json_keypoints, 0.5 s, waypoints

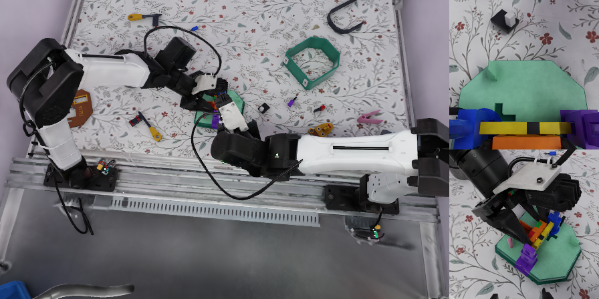R 139 -3 156, 69 43 -59, 53 -85 1, 31. L 250 43 53, -6 -71 -70, -100 9 0, 48. Camera -154 -21 854, 31 2 -95, 8 -100 1
{"right": {"points": [56.2, -54.3, 225.8, 125.5, 18.3, 155.3, 152.5, -24.7, 155.9]}, "left": {"points": [257.3, 128.2, 136.4, 216.0, 45.8, 52.5, 283.4, 39.8, 52.5]}}

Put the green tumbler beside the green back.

{"right": {"points": [111.4, -92.3, 226.1, 184.0, -29.6, 148.0, 204.4, -85.8, 144.8]}, "left": {"points": [258.8, 146.6, 183.6, 226.6, 63.6, 99.7, 274.3, 59.2, 99.4]}}
